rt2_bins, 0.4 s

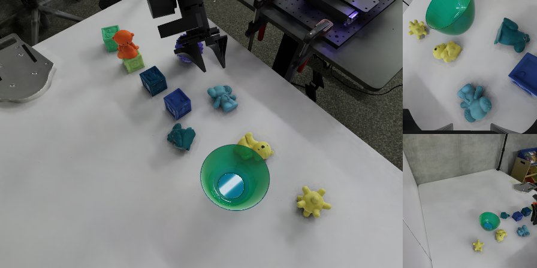R 428 -71 102, 25 65 -72, 59 -69 -43, 53. Camera 756 258 627, -29 -34 -89, -75 66 -1

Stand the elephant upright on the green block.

0 128 121 122 140 136 113 77
